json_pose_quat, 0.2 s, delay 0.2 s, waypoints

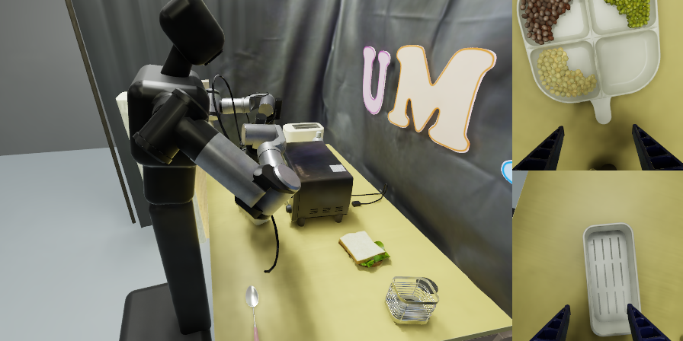R 231 19 140, -10 40 -91, 97 24 0, 51. L 392 372 102, -4 19 -98, 90 44 5, 62. Camera 14 -826 728, 24 83 -50, 96 -28 -1
{"right": {"position": [0.231, 0.019, 0.140], "rotation": [0.164, -0.604, -0.769, -0.129], "gripper": 0.051}, "left": {"position": [0.392, 0.372, 0.102], "rotation": [0.069, -0.523, -0.847, -0.070], "gripper": 0.062}}

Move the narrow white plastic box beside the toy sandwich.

{"right": {"position": [0.231, 0.020, 0.139], "rotation": [0.163, -0.603, -0.770, -0.127], "gripper": 0.050}, "left": {"position": [0.398, 0.372, 0.100], "rotation": [0.076, -0.497, -0.862, -0.058], "gripper": 0.055}}
